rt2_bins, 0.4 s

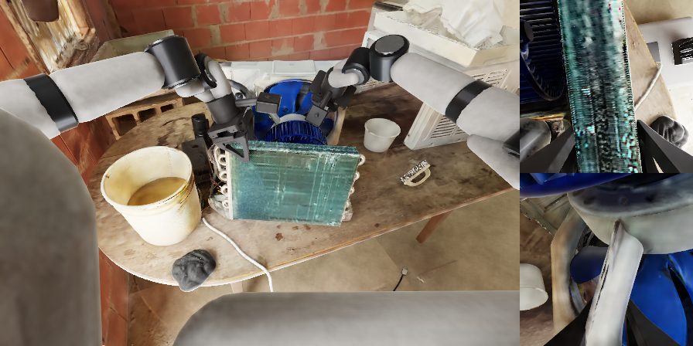R 688 -104 233, 48 5 -87, 43 86 28, 22. L 489 97 249, -13 -36 -92, -98 17 6, 44. Base. Camera 60 59 612, 70 2 -71, 0 -100 -2

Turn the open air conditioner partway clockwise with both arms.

0 129 129 128 128 128 128 255 128 128 128 128 128 128 255 127 142 123
